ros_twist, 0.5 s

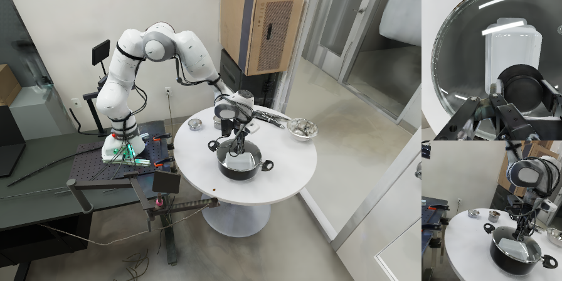R 564 -143 148, 0 0 -100, 24 97 0, 46. Camera 214 -983 1022, 17 72 -67, 97 -22 0

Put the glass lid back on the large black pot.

twist: {linear: {x: 0.002, y: -0.001, z: -0.001}, angular: {x: 0.00, y: 0.00, z: 0.00}}
gripper: {position: 0.006}
